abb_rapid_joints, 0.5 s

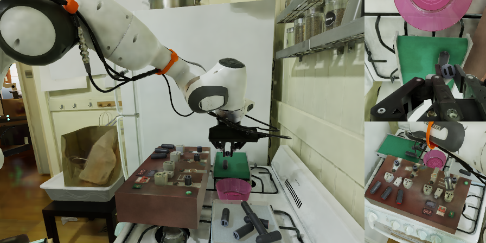R joints -17 25 22 -100 20 137 -69, 715 99 146, 24 39 -89, -84 54 1, 21. Camera 278 -530 420, 38 90 -20, 92 -39 -4
MoveAbsJ [-16.6,24.8,21.7,-100.0,19.7,137.1,-68.8], vmax, fine, tool0;
g_MoveTo 21.1;

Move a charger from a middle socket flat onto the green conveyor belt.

MoveAbsJ [-31.4,40.1,37.7,-99.9,46.3,152.7,-100.9], vmax, fine, tool0;
g_MoveTo 0.6;
